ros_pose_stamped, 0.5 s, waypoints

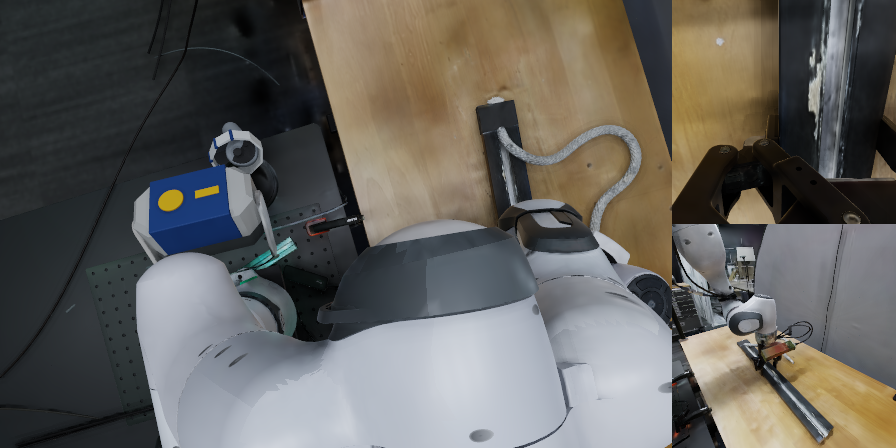R 498 -49 20, -1 0 -100, -100 8 1, 69. Camera 181 98 900, -1 4 -100, 97 -24 -2
pose: {position: {x: 0.4975, y: -0.0490, z: 0.0196}, orientation: {x: 0.680, y: -0.734, z: -0.004, w: 0.003}}
gripper: {position: 0.0687}

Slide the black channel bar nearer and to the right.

pose: {position: {x: 0.4287, y: -0.1197, z: 0.0396}, orientation: {x: 0.707, y: -0.708, z: 0.000, w: -0.001}}
gripper: {position: 0.0279}
